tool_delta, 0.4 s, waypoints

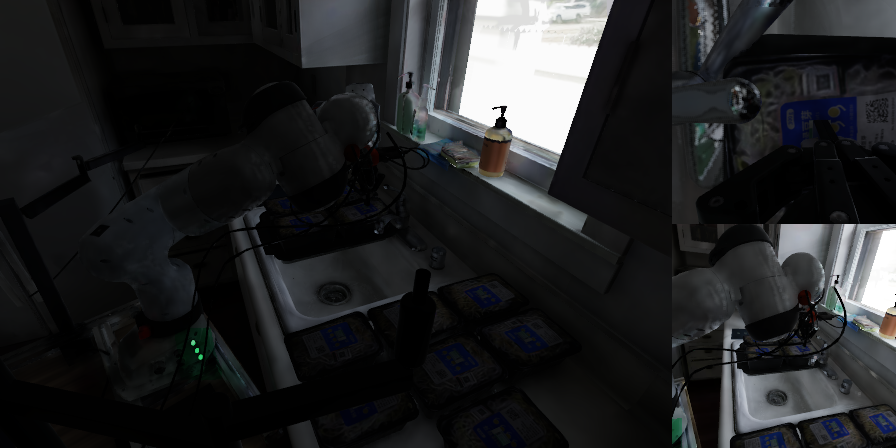R 96 545 1004, 10 99 -13, -91 4 -41, 0. Camera 673, 0 53 85, 100 0 0

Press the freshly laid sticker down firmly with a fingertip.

R501501511499499498500
